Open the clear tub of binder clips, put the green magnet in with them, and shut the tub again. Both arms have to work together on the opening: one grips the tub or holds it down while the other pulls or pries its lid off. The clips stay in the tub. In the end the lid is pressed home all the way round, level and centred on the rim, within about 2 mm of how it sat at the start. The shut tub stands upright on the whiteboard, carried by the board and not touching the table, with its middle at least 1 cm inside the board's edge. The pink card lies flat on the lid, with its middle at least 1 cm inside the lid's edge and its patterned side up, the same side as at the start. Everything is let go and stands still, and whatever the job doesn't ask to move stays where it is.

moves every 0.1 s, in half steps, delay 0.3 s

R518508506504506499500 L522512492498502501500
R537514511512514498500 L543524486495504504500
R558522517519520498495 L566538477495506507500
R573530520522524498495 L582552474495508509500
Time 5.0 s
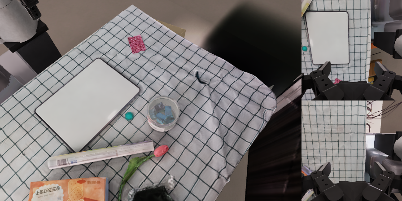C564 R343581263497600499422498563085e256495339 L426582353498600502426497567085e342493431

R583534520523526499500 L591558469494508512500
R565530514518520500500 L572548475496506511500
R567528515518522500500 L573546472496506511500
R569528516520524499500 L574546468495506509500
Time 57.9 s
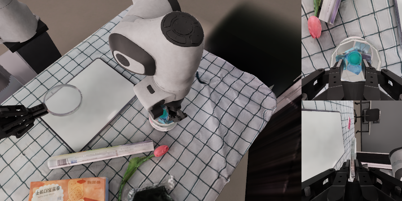C564 R427624308576526559521404516009e324504288 L511642313500600500448500585037e419523366

L463446546503500503495
L448462566503500503495
L451478560
L453486556
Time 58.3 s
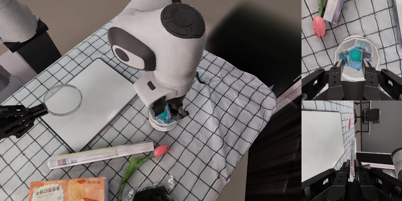C564 R427624308576526559521404516009e324504288 L511638313501600499448502585036e418521367

L456490551
L465490539
L474494529
L484498521
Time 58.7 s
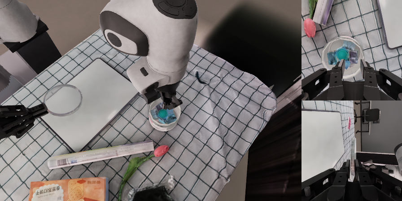C564 R427624308576526559521404516009e324504288 L506636320500600499448501585032e415515371

L490504516
L492510512
L493508511
L496510508
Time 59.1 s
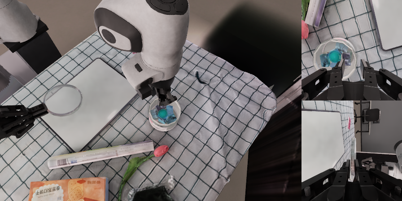C564 R427624308576526559521404516009e324504288 L504637323500600499448501585032e414514372

L497514505
L498518504
L498516504
L500516503
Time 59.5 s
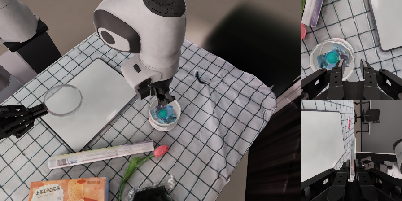C564 R427624308576526559521404516009e324504288 L503639323500600499448501585032e414514372

L500514500
L500510500
L500506500
L501502502503500500468
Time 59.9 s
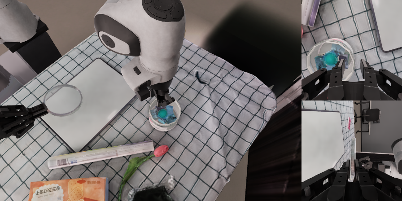C564 R427624308576526559521404516009e324504288 L503641323500600499448500585032e415515371

L501500502503500500468
L501498502503500500471
L501498502503500500481
L501498502503500500491
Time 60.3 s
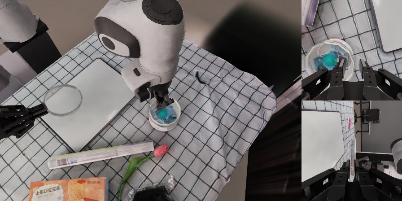C564 R427624308576526559521404516009e324504288 L503642323500600500448500585024e415515371

L501498502503500500495
L501498502503500500495
L501498502503500500495
hold
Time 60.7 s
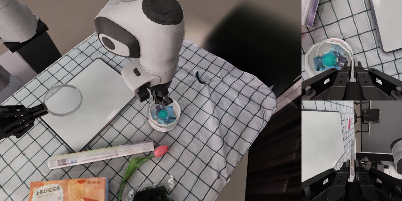C564 R427624308576526559521404516009e324504288 L503642323500600500448500585005e415515371

hold
hold
hold
hold
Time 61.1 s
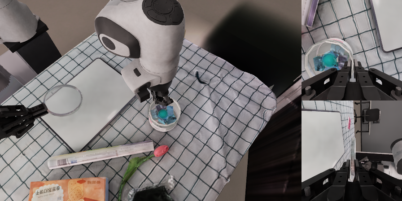C564 R427624308576526559521404516009e324504288 L503642323500600500449500586005e415515371

hold
hold
hold
L498480501
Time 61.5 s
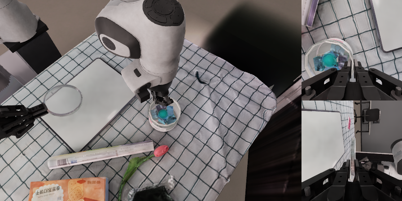C564 R427624308576526559521404516009e324504288 L503642323500600501448499586005e415515371

L497460503
L471452516
L443448528
L436456532
L416468543
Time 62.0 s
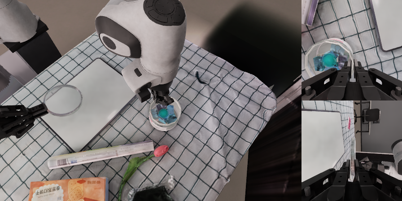C564 R427624308576526559521404516009e324504288 L503640324500600502448499585005e414514371

L406476549
L402484551
L398486555495500497495
L396484556495500497495
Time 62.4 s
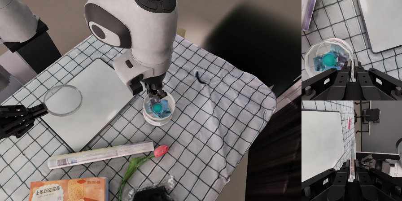C564 R427624308576526559521404516009e324504288 L496636328498600503448497585005e410509374

L398484555493500495495
L398482555495500494495
L395482555495502494495
L398482552495502494495
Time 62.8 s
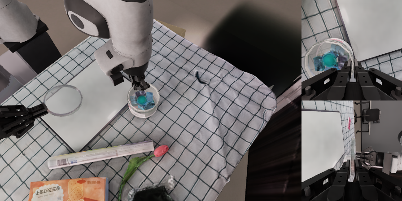C564 R427624308576526559521404516009e324504288 L484637335497600503448496585005e404502379

L397484551493502495495
L397486553493500495495
L419488540493500495495
L439498529495500494495
